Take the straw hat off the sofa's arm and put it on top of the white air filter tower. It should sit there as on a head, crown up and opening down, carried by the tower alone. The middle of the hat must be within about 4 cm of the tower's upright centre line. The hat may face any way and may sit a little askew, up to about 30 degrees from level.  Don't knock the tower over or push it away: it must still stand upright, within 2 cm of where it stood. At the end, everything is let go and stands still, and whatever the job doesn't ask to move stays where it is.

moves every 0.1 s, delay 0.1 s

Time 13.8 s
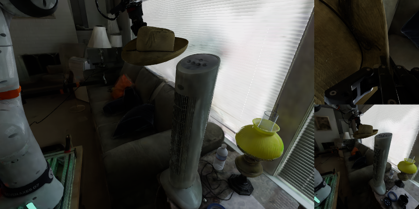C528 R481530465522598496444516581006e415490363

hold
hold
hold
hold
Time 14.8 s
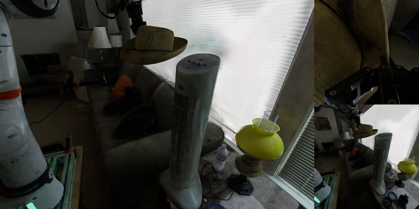C528 R481528465521598496445515582006e416490363

R523464481500502499493
R532472474499502499493
R539481470498502498493
R539490470498501498493
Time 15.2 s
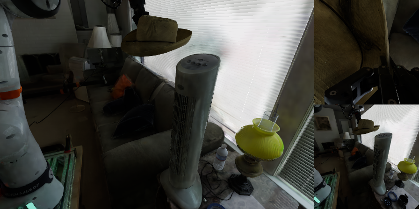C528 R487518458521598496449514585006e417490362

R538496469498501498493
R537500468498501498493
R536501466498501498494
R536501465
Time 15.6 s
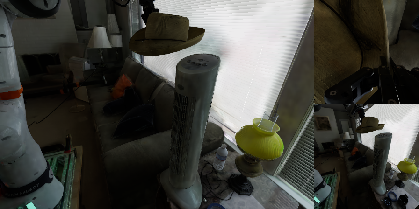C528 R498518449521598494453516587006e420490361

R535501464499500498494
R534502463
R533502462500499498493
R532503461
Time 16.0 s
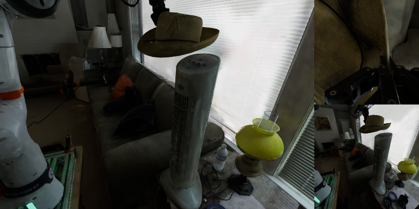C528 R511518438521598492455516588006e422490358

R527502465
R525505465500498498494
R525508464500498497493
R522514467500497497493
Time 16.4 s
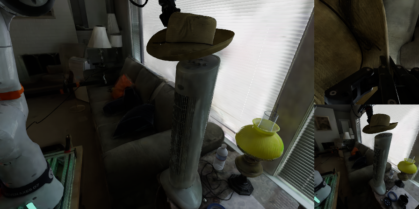C528 R518519430521597492456516588006e423490356

R519519470500497498493
R511521478500497498493
R505521484500497498493
R500521489500497498493
